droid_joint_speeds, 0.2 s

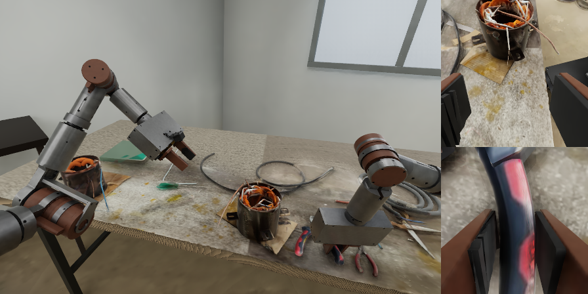R joints -11 46 27 -116 77 107 83, 516 -307 20, 23 -1 -97, -7 -100 0, 23. L joints -161 -91 106 -71 -70 109 41, 651 86 211, -18 -71 -68, -97 25 0, 50. Torso joints 465. Base. Camera 139 1 502, 90 -2 -44, -2 -100 1

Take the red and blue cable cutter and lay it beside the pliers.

[-0.01, -0.04, 0.00, -0.01, 0.01, -0.02, -0.07, 1.00, 0.00, 0.00, 0.00, 0.00, 0.00, 0.00, 0.00, 0.30, 0.000, 0.000, 0.000, 0.00]
